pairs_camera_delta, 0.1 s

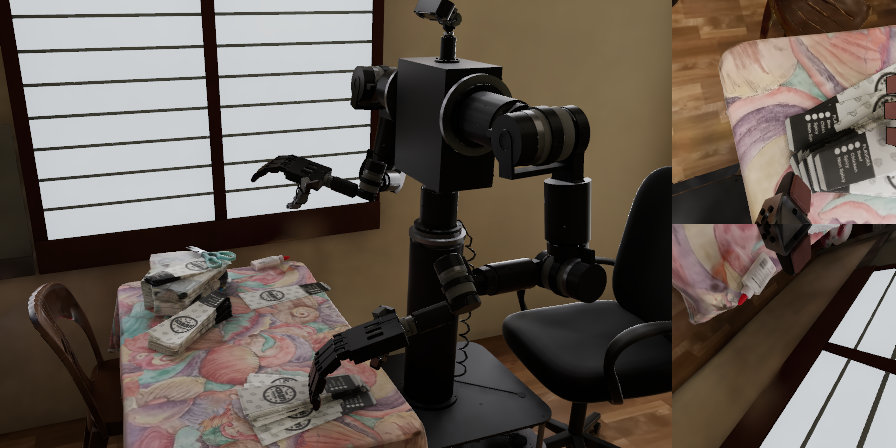R -179 -87 2334, -87 47 -18, -35 -32 88, 117, tips -37 84 167, 68 210 227, 65 238 202, 65 258 170. L 72 370 1592, -43 28 86, 51 -71 49, 117, tips -32 -92 163, 54 -217 211, 48 -243 186, 46 -261 153. Camera 957, 0 -94 -34

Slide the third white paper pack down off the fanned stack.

R: thumb thumb_x=+0 thumb_y=+0 thumb_z=-1 index index_x=+0 index_y=+0 index_z=+0 middle middle_x=+0 middle_y=+0 middle_z=+0 ring ring_x=-1 ring_y=+0 ring_z=+0 | L: position x=-3 y=-1 z=+3 rotation rx=+0.0 ry=+0.0 rz=+0.1 grip=-1 thumb thumb_x=+0 thumb_y=+0 thumb_z=+0 index index_x=+0 index_y=+0 index_z=+0 middle middle_x=+0 middle_y=+0 middle_z=+0
